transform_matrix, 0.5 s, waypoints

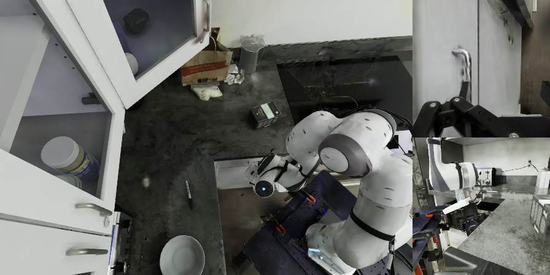R 385 -57 -129, 21 -46 -86, -73 50 -45, 88. Camera 291 417 1031, 35 -30 -89, -64 -77 0
matrix: -0.644 -0.734 0.213 0.385 -0.728 0.504 -0.464 -0.057 0.233 -0.454 -0.860 -0.129; gripper: 0.088

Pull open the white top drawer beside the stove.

matrix: -0.643 -0.736 0.213 0.405 -0.730 0.504 -0.463 -0.070 0.233 -0.453 -0.861 -0.156
